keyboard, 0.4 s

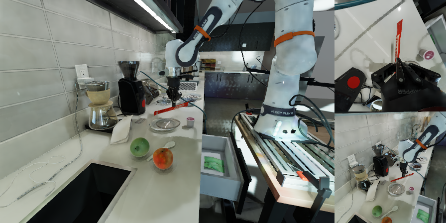R 38 251 795, 2 100 0, 58 -1 -82, 1. Camera 340, 0 35 94, 100 0 0

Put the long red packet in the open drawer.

> d37 s45 k1 q6 x1
